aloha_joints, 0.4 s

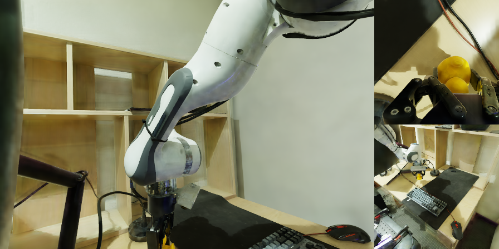R joints 29 38 -16 -104 17 141 -40, 632 162 55, 1 3 -100, -66 75 2, 58. Camera 160 389 377, 82 -57 6, -57 -82 -5
[0.499, 0.662, -0.275, -1.816, 0.296, 2.459, -0.699, 0.66]

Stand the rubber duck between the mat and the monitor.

[0.512, 0.749, -0.277, -1.742, 0.287, 2.449, -0.648, 0.21]
